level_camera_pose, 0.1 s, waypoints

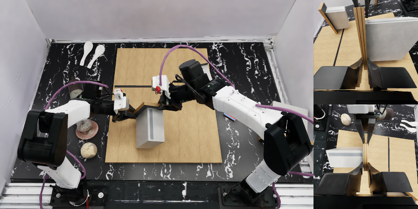R 12 789 472, -84 54 5, -4 -15 99, 13. L -84 868 480, 95 30 6, 0 18 -98, 14. Camera 953, 0 86 51, 100 0 0
R503697368416554505496485599013 L479717370595530506500518402014

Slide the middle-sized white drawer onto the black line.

R501700367428570505496488599000 L477718369596528504500515401011
